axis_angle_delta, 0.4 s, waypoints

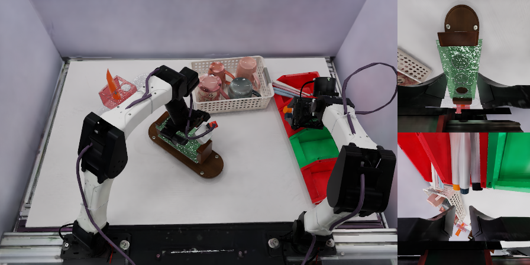R 396 -316 120, 50 -3 -86, -86 12 -50, 35. L 318 43 114, -23 -31 -92, -78 63 -1, 75. Camera -173 2 946, 52 -1 -86, -1 -100 0

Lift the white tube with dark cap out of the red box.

right position: 0.3 -0.2 -0.1; rotation: -0.91 0.06 -0.40 0.8
left position: 0.1 -0.1 -0.1; rotation: -0.15 -0.99 0.00 0.3; gripper: 3.5
